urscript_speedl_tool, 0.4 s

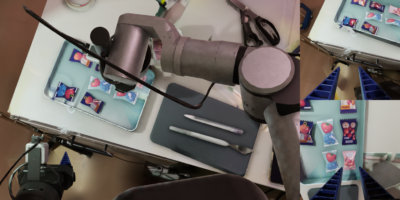R -45 952 251, -9 99 10, 35 -6 93, 39. L -231 935 41, 1 77 64, 100 0 -1, 43. Camera 1009, 0 98 19, 100 0 0

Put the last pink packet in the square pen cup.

speedl(in_tool([-0.004, -0.007, 0.053, 0.00, 0.02, 0.04]), a=5) # right
rq_move(156) # right
speedl(in_tool([0.000, 0.000, 0.000, 0.00, 0.00, 0.00]), a=5) # left
rq_move(152) # left
